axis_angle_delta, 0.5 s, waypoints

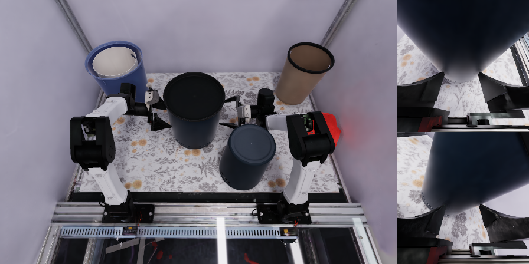R 402 -72 131, -2 100 -6, 76 6 65, 91. L 383 160 134, 8 -96 -27, -99 -10 3, 91. Camera -123 13 858, 51 2 -86, 1 -100 -2

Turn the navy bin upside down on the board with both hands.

right position: -2.0 2.1 -0.5; rotation: 0.00 0.30 0.95 4.6; gripper: 9.1
left position: -1.0 -2.2 0.5; rotation: -0.78 -0.17 -0.61 7.6; gripper: 9.1
